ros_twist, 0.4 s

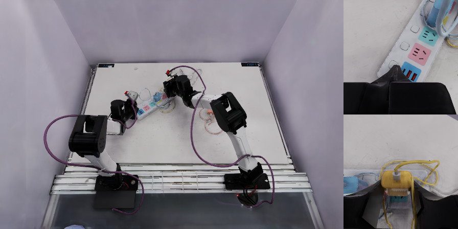R 522 64 73, 73 59 -35, 62 -78 -1, 42. L 396 239 49, 84 -34 -43, -38 -93 0, 0. Camera -182 25 946, 51 2 -86, -1 -100 -2

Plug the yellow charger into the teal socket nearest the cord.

right_twist: {linear: {x: 0.008, y: -0.007, z: -0.002}, angular: {x: 0.00, y: 0.00, z: 0.00}}
right_gripper: {position: 0.000}
left_twist: {linear: {x: 0.000, y: 0.000, z: 0.000}, angular: {x: 0.00, y: 0.00, z: 0.00}}
left_gripper: {position: 0.000}
